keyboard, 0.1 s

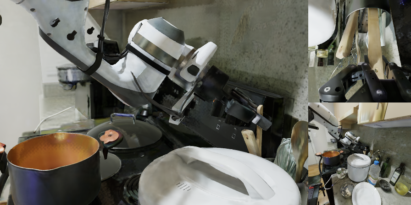R 239 205 617, 80 54 -26, 32 -2 95, 27. Camera 494, 0 25 97, 100 0 0

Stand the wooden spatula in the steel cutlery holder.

> x27
